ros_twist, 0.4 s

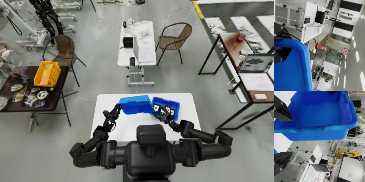R 434 -122 341, 81 50 -31, 57 -80 18, 69. L 512 224 324, 91 -39 -10, -35 -89 30, 16. Camera -133 47 1540, 55 1 -84, -3 -100 -2

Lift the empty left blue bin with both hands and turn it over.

right_twist: {linear: {x: 0.025, y: 0.003, z: 0.029}, angular: {x: 0.12, y: 0.16, z: 0.67}}
right_gripper: {position: 0.090}
left_twist: {linear: {x: 0.000, y: 0.000, z: 0.000}, angular: {x: 0.00, y: 0.00, z: 0.00}}
left_gripper: {position: 0.000}
